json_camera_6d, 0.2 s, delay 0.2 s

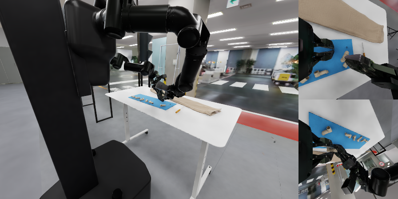R 128 -31 927, -18 10 98, 40 -90 16, 15. L 121 9 1003, 32 95 -8, -77 21 -60, 7. Camera 361, 0 -94 -33
{"right": {"position": [0.128, -0.031, 0.927], "rotation": [-0.899, -0.420, -0.128, 0.398, -0.902, 0.165], "gripper": 0.015}, "left": {"position": [0.121, 0.009, 1.003], "rotation": [0.552, -0.250, -0.796, -0.772, 0.208, -0.601], "gripper": 0.007}}

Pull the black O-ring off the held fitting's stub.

{"right": {"position": [0.128, -0.031, 0.927], "rotation": [-0.899, -0.419, -0.128, 0.398, -0.903, 0.164], "gripper": 0.000}, "left": {"position": [0.121, 0.011, 1.000], "rotation": [0.548, -0.246, -0.799, -0.775, 0.209, -0.596], "gripper": 0.005}}
